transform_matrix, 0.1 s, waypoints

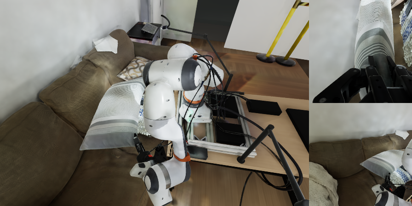R 290 306 382, 58 -82 -1, -16 -9 -98, 23. Camera 107 732 1105, 13 -69 -71, -98 -18 0
matrix: -0.803 -0.156 0.575 0.290 -0.568 -0.092 -0.818 0.306 0.180 -0.983 -0.015 0.382; gripper: 0.023

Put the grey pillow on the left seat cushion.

matrix: -0.736 -0.104 0.669 0.242 -0.663 -0.091 -0.743 0.348 0.138 -0.990 -0.002 0.392; gripper: 0.000
